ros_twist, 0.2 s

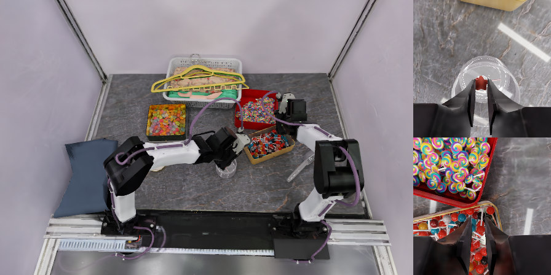R 402 -272 65, 67 11 -73, 17 -99 1, 15. L 247 -56 54, 31 -48 -82, -84 -55 1, 14. Camera -182 -24 989, 50 5 -87, 3 -100 -4

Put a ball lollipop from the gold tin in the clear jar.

right_twist: {linear: {x: 0.000, y: 0.000, z: 0.000}, angular: {x: 0.00, y: 0.00, z: 0.00}}
right_gripper: {position: 0.015}
left_twist: {linear: {x: 0.000, y: 0.000, z: 0.000}, angular: {x: 0.00, y: 0.00, z: 0.00}}
left_gripper: {position: 0.000}
